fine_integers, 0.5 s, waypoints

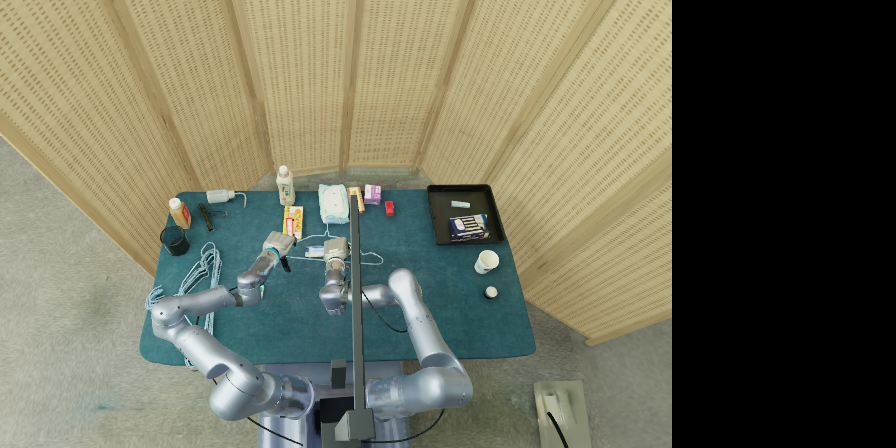R 461 18 127, 0 24 -97, 100 -6 -1, 3, tips -8 100 113, -23 110 142, -25 78 87, -35 84 69, -49 88 54. L 456 168 168, -4 -26 -97, 99 -12 -1, 88, tips -13 64 151, -8 139 159, 12 71 98, 28 78 86, 43 81 74. Camera -102 38 1413, 49 -2 -87, 0 -100 2
46059,1792,12696,-21594,-20252,-2453,342,-773,9960,11346,-2321,11012,14170,-2519,7837,8665,-3533,8372,6875,-4873,8789,5428,45636,16803,16751,22133,19627,-3023,8787,-1327,6441,15125,-768,13941,15922,1241,7058,9839,2830,7792,8581,4274,8133,7396

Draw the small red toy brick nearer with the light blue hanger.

48596,-10049,14212,-21664,-20329,-2501,0,-774,9960,11350,-2320,11097,14215,-2519,7837,8665,-3533,8372,6875,-4873,8789,5427,39173,26403,20240,22139,19620,-2996,9379,-1327,6441,15125,-768,13941,15922,1240,7059,9837,2829,7793,8579,4274,8133,7395
